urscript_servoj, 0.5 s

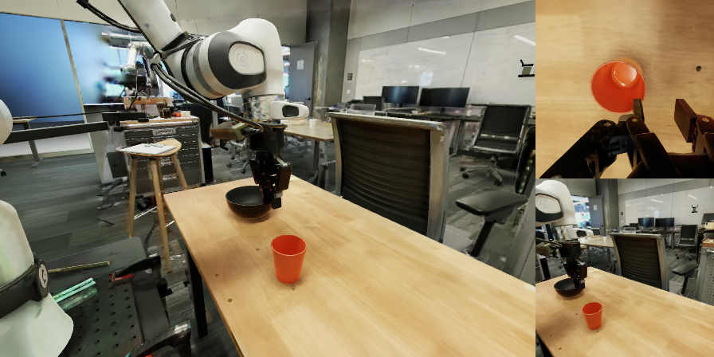R joints -5 -5 8 -146 -12 141 13, 450 -2 169, 0 -15 -99, 2 99 -15, 32. Camera 186 -418 395, 49 80 -33, 85 -52 0
servoj([-0.0921, -0.0873, 0.1401, -2.5428, -0.2108, 2.4563, 0.2300])
rq_move(158)

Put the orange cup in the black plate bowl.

servoj([-0.1055, 0.0873, 0.1158, -2.5137, -0.2872, 2.5964, 0.2478])
rq_move(157)
